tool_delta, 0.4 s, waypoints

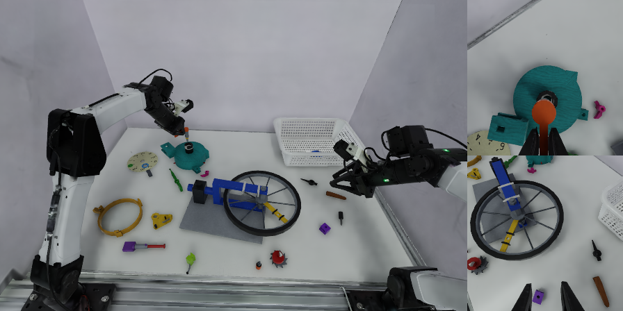R 299 458 424, -60 67 42, 57 0 82, 28. L -192 506 709, 30 85 43, 79 3 -62, 6. Camera 666, 2 66 75, 100 -2 0

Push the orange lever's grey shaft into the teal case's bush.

R500500500500500500501 L494503509498497499494
